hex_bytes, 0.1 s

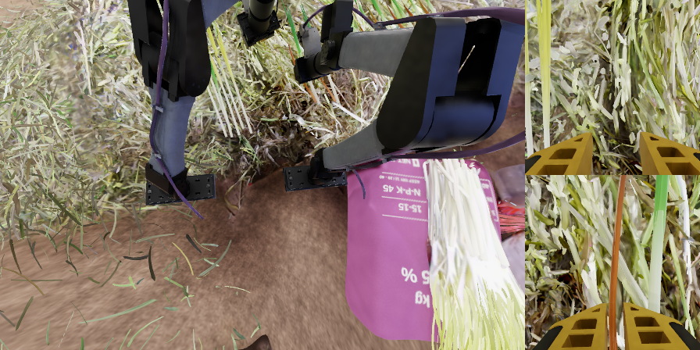R 155 489 450, -21 83 52, 93 1 36, 7. L 2 446 523, -9 92 38, 90 -10 43, 29. Camera 655, 5 98 19, 100 -5 0

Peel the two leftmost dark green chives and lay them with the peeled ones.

7D97487ED82C8037C3FBC7FE89D82C7CB815824AC9
